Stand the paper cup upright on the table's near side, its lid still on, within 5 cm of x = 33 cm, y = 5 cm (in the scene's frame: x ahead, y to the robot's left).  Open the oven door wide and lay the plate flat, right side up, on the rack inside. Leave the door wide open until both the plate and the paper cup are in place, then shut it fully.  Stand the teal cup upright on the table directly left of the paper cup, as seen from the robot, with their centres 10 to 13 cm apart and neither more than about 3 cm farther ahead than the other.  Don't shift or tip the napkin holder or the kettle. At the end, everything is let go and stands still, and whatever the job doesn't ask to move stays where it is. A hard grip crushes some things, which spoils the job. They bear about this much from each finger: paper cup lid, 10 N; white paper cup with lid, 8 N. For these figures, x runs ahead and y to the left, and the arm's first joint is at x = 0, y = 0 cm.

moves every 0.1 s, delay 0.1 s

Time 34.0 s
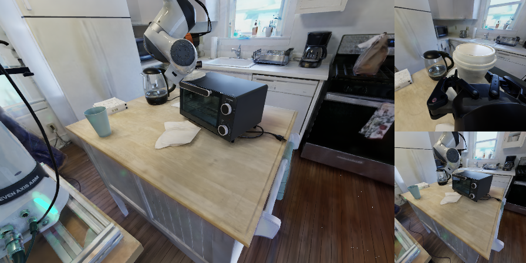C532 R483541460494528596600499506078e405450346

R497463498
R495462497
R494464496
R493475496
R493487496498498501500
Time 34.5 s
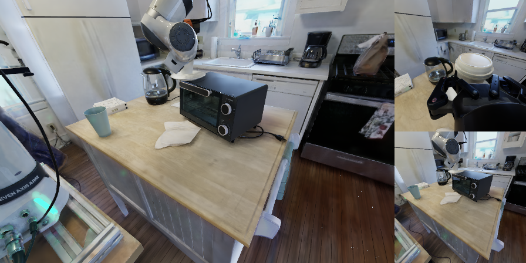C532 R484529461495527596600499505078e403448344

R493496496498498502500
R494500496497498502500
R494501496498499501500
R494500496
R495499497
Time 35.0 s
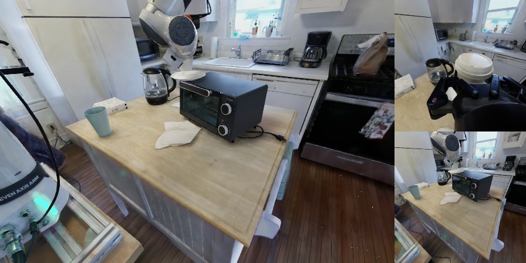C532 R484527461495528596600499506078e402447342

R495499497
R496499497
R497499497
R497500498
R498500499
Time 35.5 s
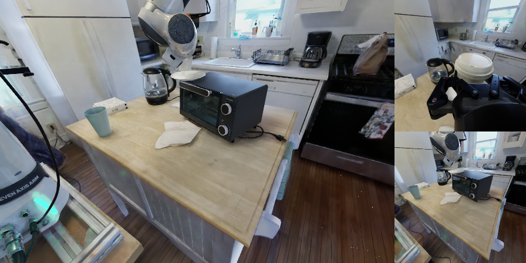C532 R483527460494528596600500506078e401447342

hold
hold
hold
hold
hold
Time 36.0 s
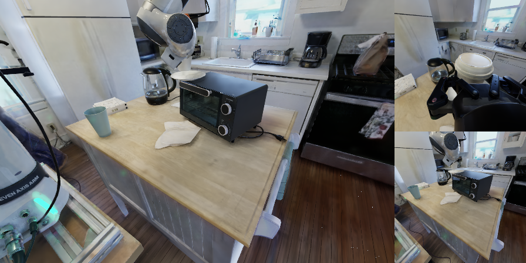C532 R482527460494529596600500506078e400447341

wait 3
R491499494500497500500
R481498487500494500500
R469496479500490500500
R460493473501488501500
R457491469501488501500
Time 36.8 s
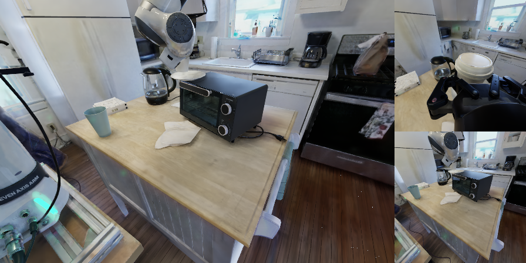C532 R476527456488530595599499513078e398446338

R456494467501488501500
R455497466502488501500
R455500465502488501500
R467500473502491500500
R468504473502491499500
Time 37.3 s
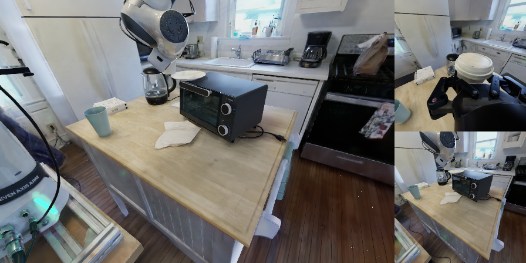C532 R462528446475530592597502526078e393443331

R467508473502490499500
R463513470502489499500
R473509476503492499500
R473511475503492499500
R472513474503491499500
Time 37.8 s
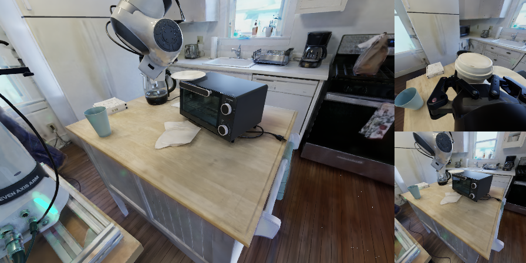C532 R451533438466530589594502535078e391442327

R468517471503490498500
R476512477503493498500
R475513477503493499500
R473513475503492499500
R469516472503491499500
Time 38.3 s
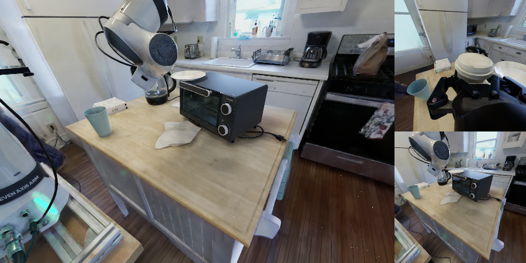C532 R441540430458531585590502544078e390442326

R477511477504493499500
R476512476504493499500
R474513475504492499500
R470516472503491499500
R477511478503493499500
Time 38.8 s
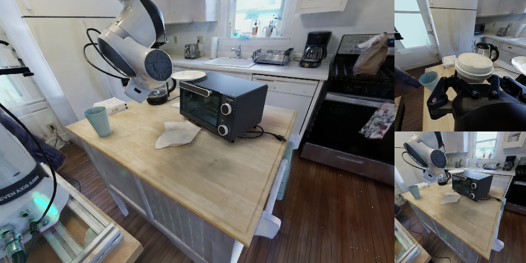C532 R431547422451531581586502551078e390442325

R477512478504493499500
R475513476504492499500
R471516472504492499500
R479512478504494500500
R478514478504494500500
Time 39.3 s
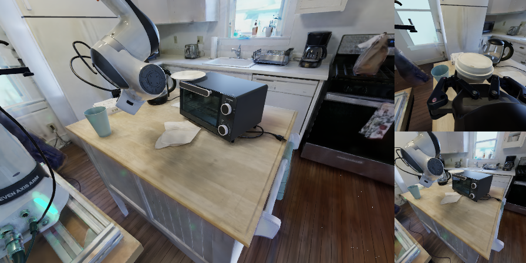C532 R420555413443531576580502559078e390442325

R477516477504493500500
R473520474503491500500
R480516480503493500500
R481520482504493500500
R481524482504493500500
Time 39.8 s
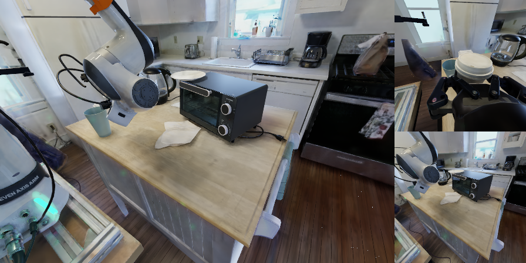C532 R411562406437531571575502566078e392442326

R482524483504494501500
R483529486503494501500
R485532489503494501500
R488537494503495501500
R489540498503495501500
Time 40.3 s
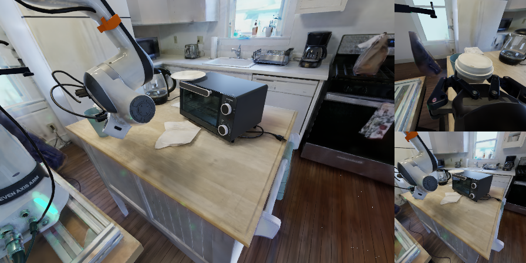C532 R404571401433531568571501570078e397444331

R494531503503496501500
R498529508504498501500
R501527512504498501500
R501525512504499500500
R501522512504499501500
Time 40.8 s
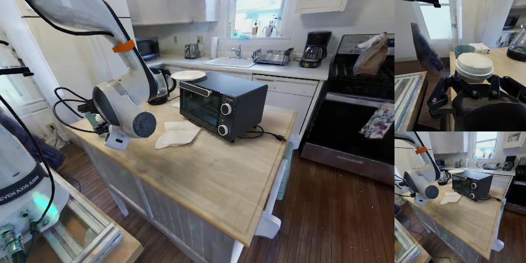C532 R400583399430531565568502573078e406449341

R501519511504499501500
R502516511504500501500
R502514511504500500500
R502512511504500500500
R502512510504500500500
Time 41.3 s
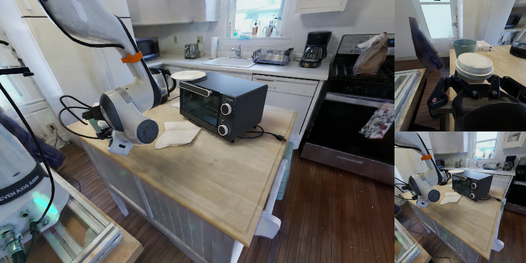C532 R400588400429531564567502574078e410452347

R502512510504500500500
R502511510504500500500
R502509510503501501500
R503506509503501501500
R503504509504501500500
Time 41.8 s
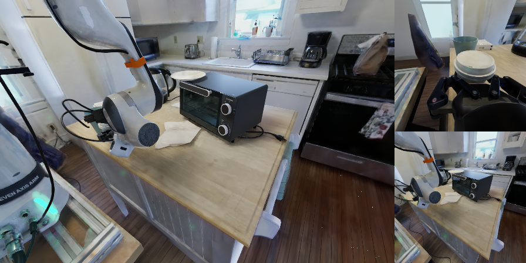C532 R399591400429531563567502574078e412454349

R503502509504501500500
R503502509504501500500
R502502507503501501500
R502501504
R502501502
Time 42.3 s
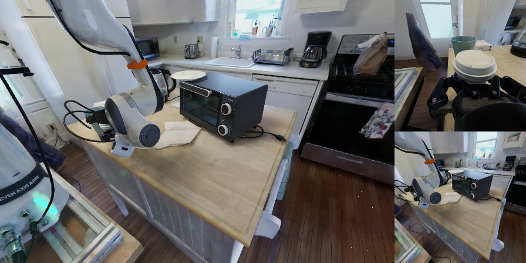C532 R400592402429529564567500574078e413456351

R502500500
R502499500
R501498499
R500498500
hold
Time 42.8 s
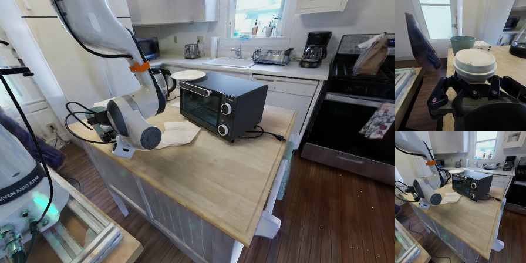C532 R400592402430528565568500573078e415456351

R499498500
hold
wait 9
R499500498
R499500498
hold
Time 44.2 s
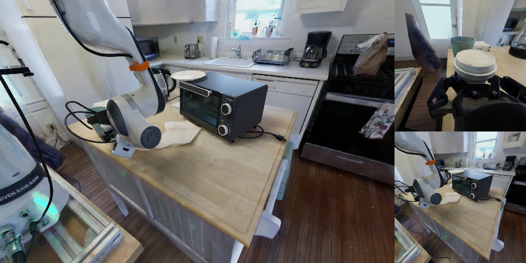C532 R400591403430528565568500574078e414456351

hold
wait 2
R500501499500500500510
R500501499499500500510
R501501499500500500507
hold
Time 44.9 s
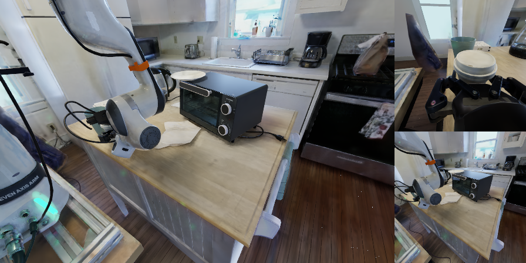C532 R400591403429528565568500573087e414456350

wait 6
R508497492
R516494485
R526489477
R533484474
R526485482
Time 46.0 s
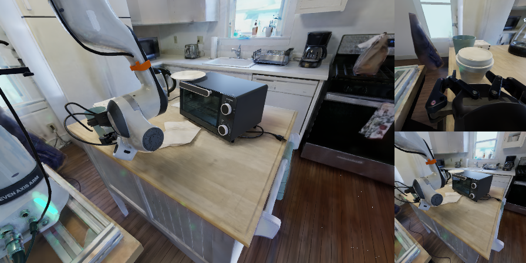C532 R406591396430530565568500574087e415455348

R528481486499500500500
R529479488498499499500
R523481492
R533472499495500495460
R543464504490501492460
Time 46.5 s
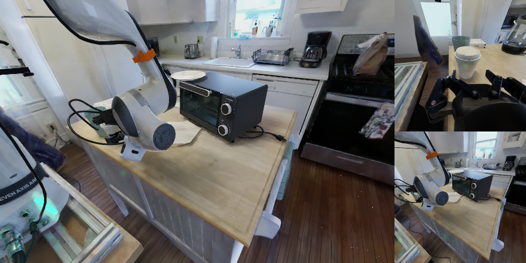C532 R417586390431534564568500573083e412452341

R554457510486502487460
R559451514484502484460
R559448517483502483460
R557448517483502483470
R557451517482502483480
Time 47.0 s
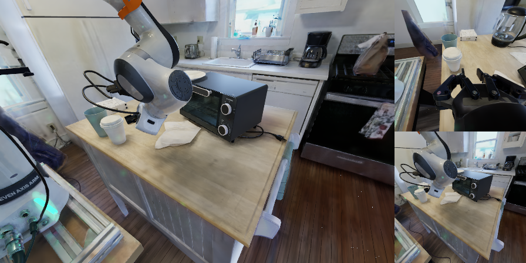C532 R437572392440555558570501571037e401445331

R557454517482503483490
R558456518482502483500
R558458519482502484500
R559460522482502484500
R560462525481502484500
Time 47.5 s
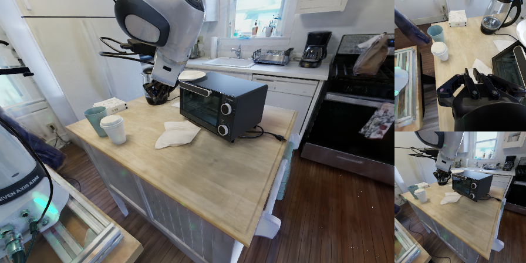C532 R461554395458579545574501567022e392442324

R554471529483501485500
R548480533484501487500
R544489535485500489500
R532498529489500493500
R529505533490499494500
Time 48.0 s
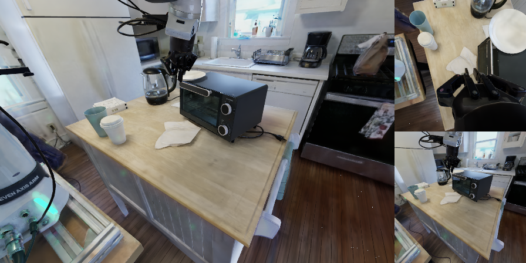C532 R479541401477593530577499564022e393442327

R526509534491499495500
R524509536492499495500
R521509535493499496500
R517508532494499496500
R514508528494499497500
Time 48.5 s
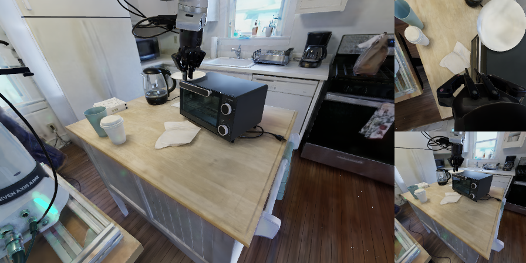C532 R489541409485597521578499563022e399445335

R511507525495499498500
R509507524496498498500
R507507522497498499500
R506507522497498499500
R505507522497498499500
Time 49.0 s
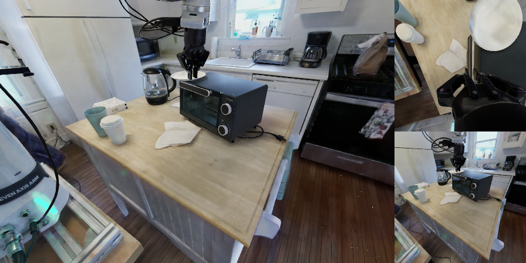C532 R493542413488598517578499562022e402447339

R504507521497498499500
R502507519497498499500
R500507517
R499506515
R498506514
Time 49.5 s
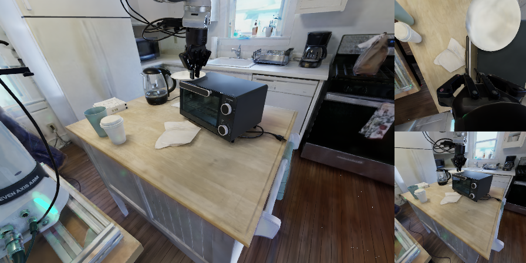C532 R494542415490598515578499562022e403448341

R498506514
R498506512
R499504509
R500502504
hold
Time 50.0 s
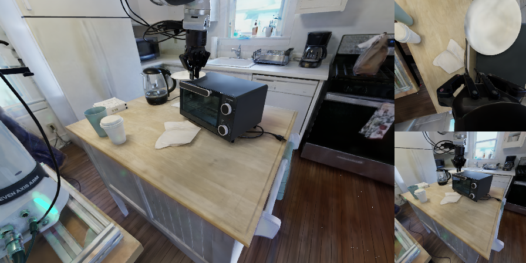C532 R494544419489598514577499564022e404449344

R500498498
R499498497
R498498497
R498499497
R498499497
R498499497
R499499497
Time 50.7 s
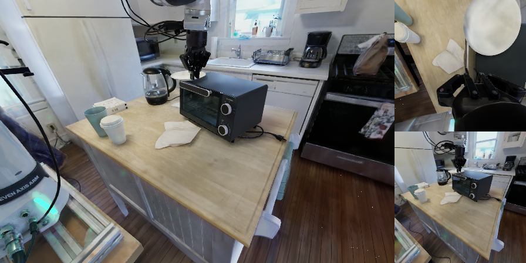C532 R494544419489598514577500564022e404449344

R499498498
R498498499
R498498499
R498499500
hold
hold
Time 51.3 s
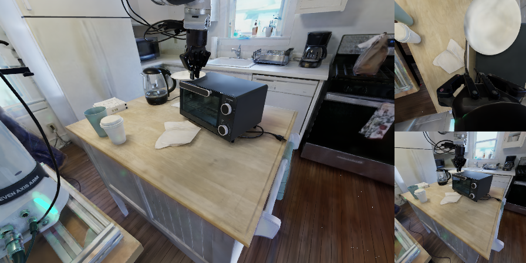C532 R494543419489598514577500564022e404449344

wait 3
R497508501
R494515502
R494521503
R495524505
R498525507
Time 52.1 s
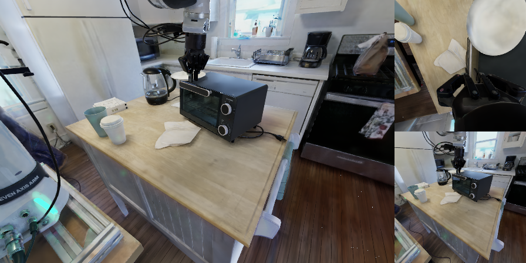C532 R492547418488598513577501564022e404449344

R499525508
R501525509
R502525510
R502522509
R501521508
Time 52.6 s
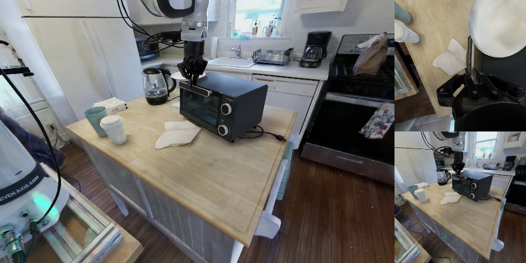C532 R491552418489599513577501564022e404449344

R498516504506500500500
R495510501511500500500
R489507496516499500500
R485504490519499499500
R481503485521498499500
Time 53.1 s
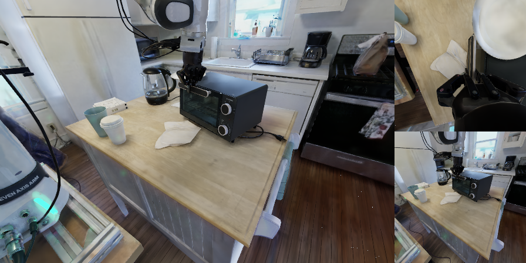C532 R489558419488597520577497564022e404449344

R478503483522498499500
R477504482522498498500
R478505482521498498500
R479507482521497497500
R480508482520497497500
